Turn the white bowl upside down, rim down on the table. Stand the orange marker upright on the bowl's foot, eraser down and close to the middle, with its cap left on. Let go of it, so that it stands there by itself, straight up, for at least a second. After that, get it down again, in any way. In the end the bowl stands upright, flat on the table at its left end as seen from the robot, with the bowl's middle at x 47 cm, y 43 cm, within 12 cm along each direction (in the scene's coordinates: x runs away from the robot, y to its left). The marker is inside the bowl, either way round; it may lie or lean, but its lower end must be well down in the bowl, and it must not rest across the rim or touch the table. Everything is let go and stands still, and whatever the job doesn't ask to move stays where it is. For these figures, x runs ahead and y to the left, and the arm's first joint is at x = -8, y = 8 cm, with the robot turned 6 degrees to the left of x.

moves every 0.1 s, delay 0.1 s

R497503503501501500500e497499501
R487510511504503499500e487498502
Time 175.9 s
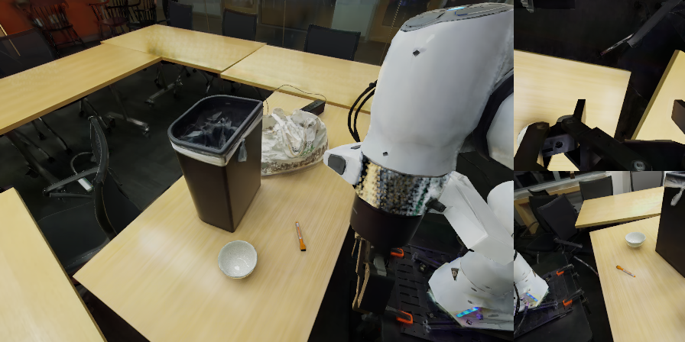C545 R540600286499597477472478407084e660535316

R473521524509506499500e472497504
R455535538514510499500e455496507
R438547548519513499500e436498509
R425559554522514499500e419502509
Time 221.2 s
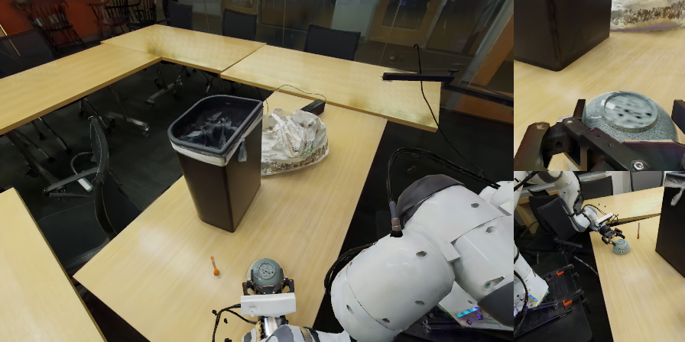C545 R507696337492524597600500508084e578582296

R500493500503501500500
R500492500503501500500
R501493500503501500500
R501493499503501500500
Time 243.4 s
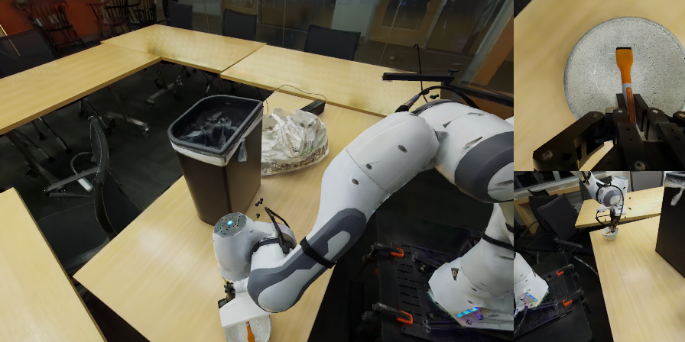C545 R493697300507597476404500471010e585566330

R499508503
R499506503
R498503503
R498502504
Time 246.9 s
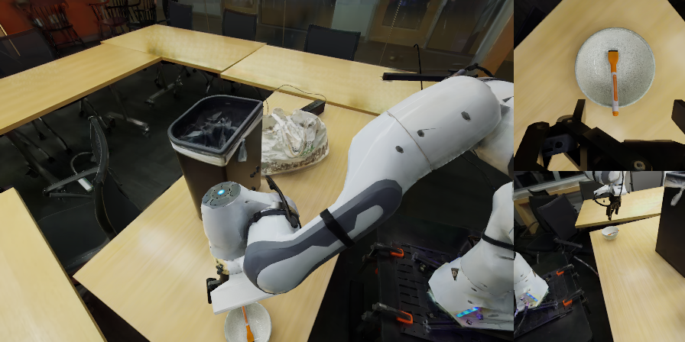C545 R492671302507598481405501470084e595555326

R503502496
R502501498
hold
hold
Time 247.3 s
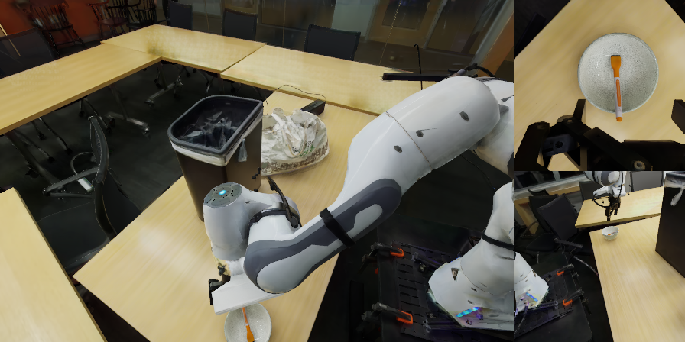C545 R493672301508597479404502471084e595555327

R498499500
R498499500
hold
hold
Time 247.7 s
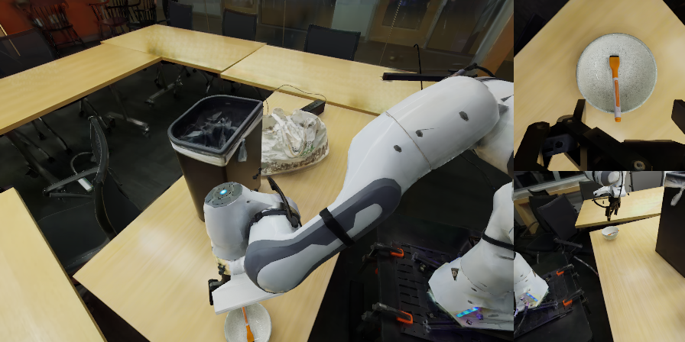C545 R492672301507597478404500471084e595555327

hold
hold
hold
hold
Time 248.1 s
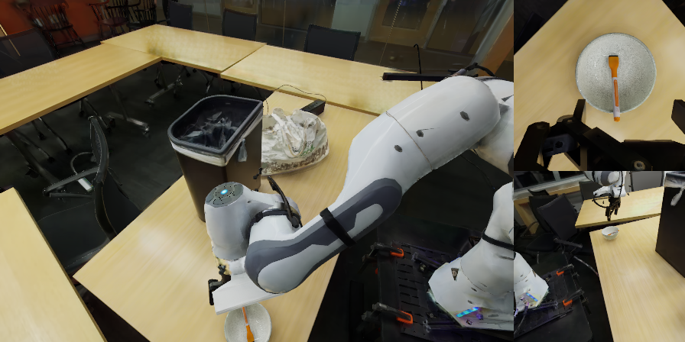C545 R492672301507597478404500470084e595555327

hold
hold
hold
hold
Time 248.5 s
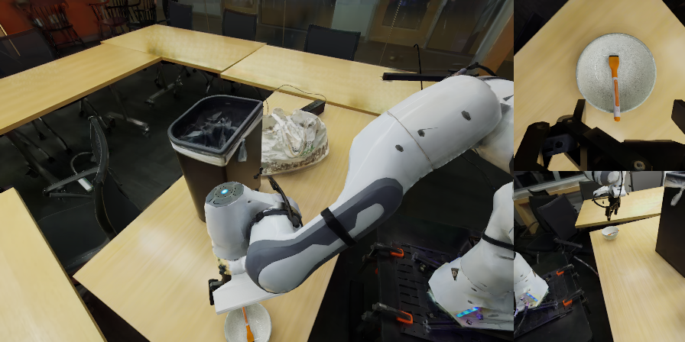C545 R493672301507597478404500470084e595554327

hold
hold
hold
hold
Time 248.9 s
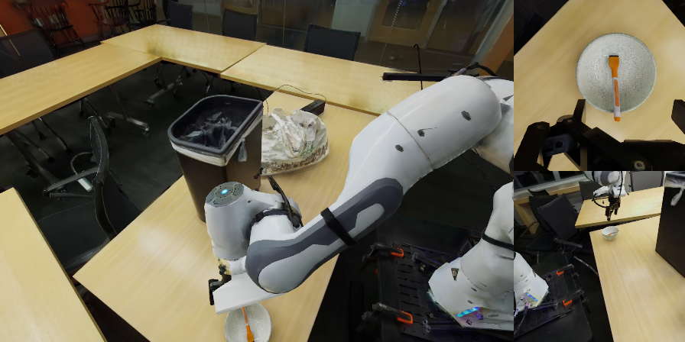C545 R493672301507597478404500470084e595554327

done
